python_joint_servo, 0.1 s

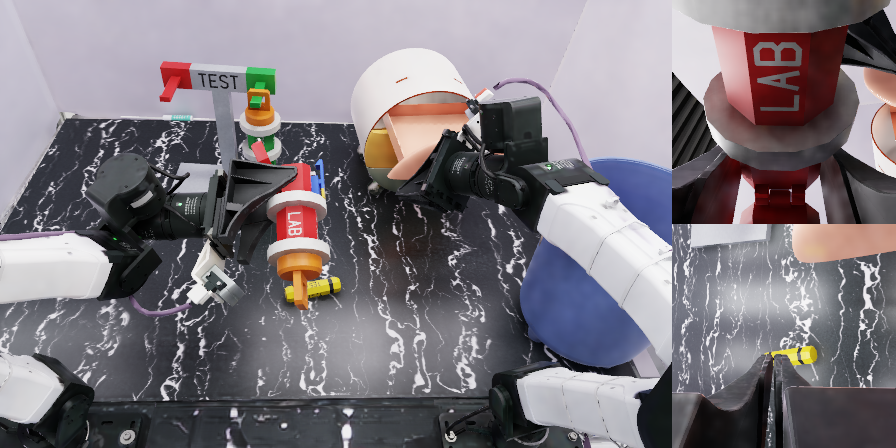R joints 16 59 51 -25 -15 36, 289 -159 220, 72 45 -52, 7 -80 -60, 0. L joints -35 69 27 56 59 97, 199 15 293, -8 -99 13, 33 -15 -93, 46. Camera -254 -10 708, 69 -6 -72, -2 -100 6
right.servo_j([0.272, 1.030, 0.886, -0.436, -0.259, 0.633])
right.gripper.move(0.000)
left.servo_j([-0.609, 1.212, 0.466, 0.979, 1.031, 1.702])
left.gripper.move(0.046)

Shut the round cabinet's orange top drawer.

right.servo_j([0.315, 0.922, 0.589, 0.121, 0.075, 0.460])
left.gripper.move(0.000)
